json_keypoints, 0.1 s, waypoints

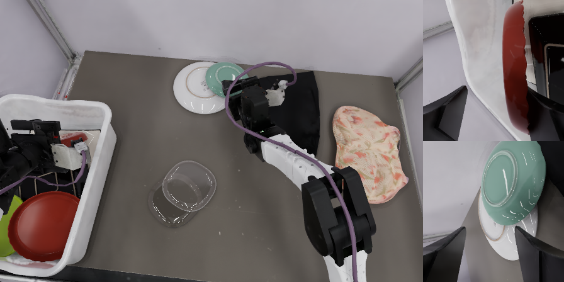R 608 -6 82, 91 20 -37, -28 -39 -88, 65. L 363 440 174, 73 4 -68, -68 -6 -73, 72. Camera 124 4 770, 41 4 -91, 10 -99 1
{"right": {"points": [499.2, -30.1, 126.5, 619.6, 10.4, 119.0, 596.2, -22.8, 44.5]}, "left": {"points": [275.2, 434.4, 256.2, 331.7, 437.2, 140.8, 394.0, 442.3, 207.9]}}

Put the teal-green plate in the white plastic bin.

{"right": {"points": [507.0, -41.5, 110.6, 630.9, -19.1, 93.0, 597.4, -47.5, 21.4]}, "left": {"points": [240.7, 427.3, 290.5, 273.2, 426.1, 166.1, 347.8, 433.6, 219.8]}}
